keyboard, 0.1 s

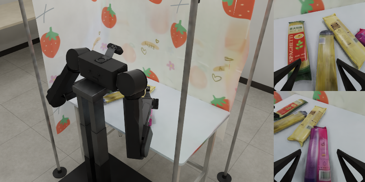R 67 1138 1514, 4 64 76, 100 3 -8, 98. L -152 1148 1736, 58 70 41, 57 0 -82, 98. Camera 1225, 0 56 83, 100 0 0

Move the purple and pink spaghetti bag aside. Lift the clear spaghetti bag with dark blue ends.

R> a2 f2 k1 z2 L> f2 s8 e1 z2
